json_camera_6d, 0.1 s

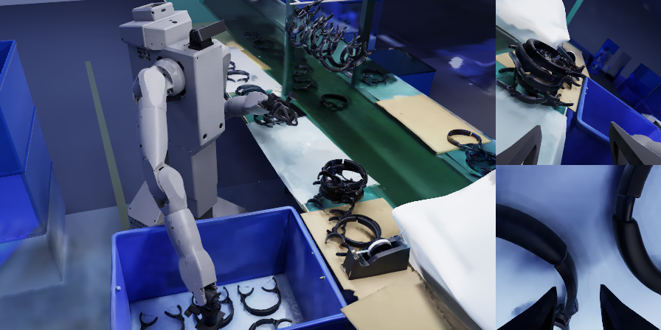R -134 633 1623, 2 82 57, 50 -50 71, 36. L 191 -192 1904, 39 52 -76, -75 -29 -59, 57. Camera 1128, 0 -83 -56
{"right": {"position": [-0.134, 0.633, 1.623], "rotation": [-0.868, -0.269, 0.417, 0.496, -0.499, 0.710], "gripper": 0.036}, "left": {"position": [0.191, -0.192, 1.904], "rotation": [0.526, -0.803, -0.280, -0.754, -0.289, -0.589], "gripper": 0.057}}

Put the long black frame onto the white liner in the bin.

{"right": {"position": [-0.138, 0.634, 1.619], "rotation": [-0.864, -0.274, 0.422, 0.503, -0.489, 0.712], "gripper": 0.043}, "left": {"position": [0.191, -0.192, 1.905], "rotation": [0.526, -0.803, -0.281, -0.755, -0.288, -0.589], "gripper": 0.058}}
